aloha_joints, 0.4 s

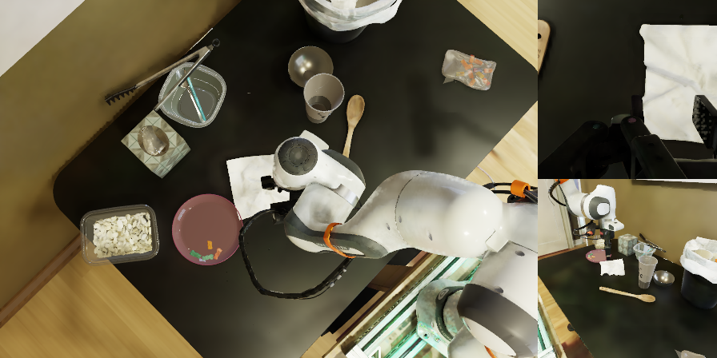R joints -5 14 13 -140 -8 154 48, 477 80 135, 0 0 -100, 54 84 0, 41. Camera 386 238 1326, 11 -11 -99, -67 -74 0
[-0.080, 0.244, 0.230, -2.452, -0.146, 2.680, 0.841, 0.47]

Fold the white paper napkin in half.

[-0.064, 0.381, 0.179, -2.407, -0.210, 2.771, 0.865, 0.47]
